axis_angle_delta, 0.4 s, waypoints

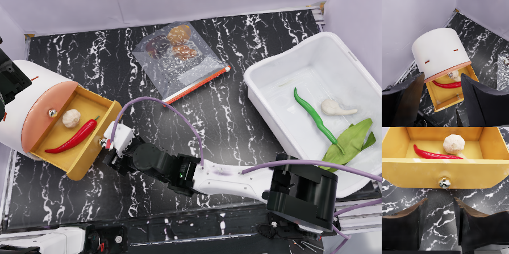R 228 210 140, 49 84 -24, 86 -51 -1, 44. L 292 356 406, 70 53 -48, 60 -80 -2, 65. Camera 17 10 825, 35 -2 -94, -9 -100 -1

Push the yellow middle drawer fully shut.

right position: 2.6 4.2 0.1; rotation: -0.72 -0.63 -0.27 0.4; gripper: 4.4
left gripper: 6.5
